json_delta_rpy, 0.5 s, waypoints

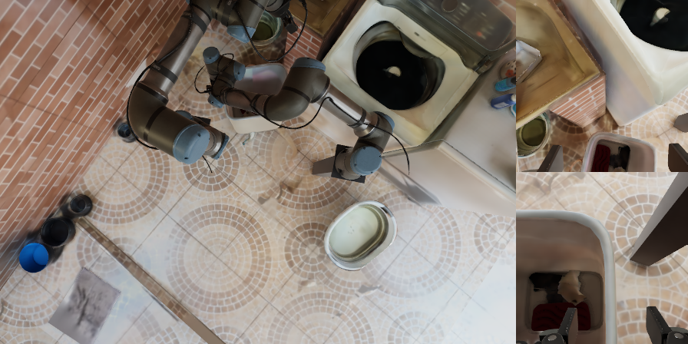R 235 299 605, -35 -13 -93, -35 94 0, 62. L 435 28 1126, 23 -40 -89, -84 -54 3, 88. Camera -168 33 2199, 3 0 -100, 19 -98 0

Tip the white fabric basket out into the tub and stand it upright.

{"right": {"position": {"x": 3.3, "y": 0.8, "z": -60.2}, "rotation": {"roll": -0.6, "pitch": 0.1, "yaw": 0.0}, "grip": 0.31}}
